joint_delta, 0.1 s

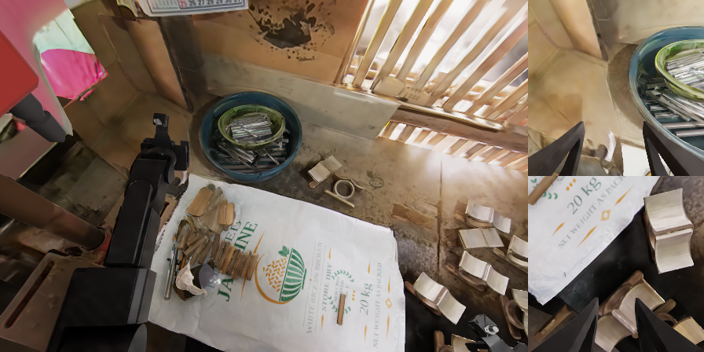R joints 63 45 -7 -109 -23 11 29, 144 -381 149, 25 11 -96, 48 -88 3, 35. L joints 6 -8 0 85 1 -1 -33, 613 265 214, 85 6 -52, -1 -99 -13, 57. Torso joints 60. Base. Camera 218 24 726, 50 -1 -87, 0 -100 1

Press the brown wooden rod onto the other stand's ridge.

R466439520462497439578499 L500500500500500500500501 B500500500
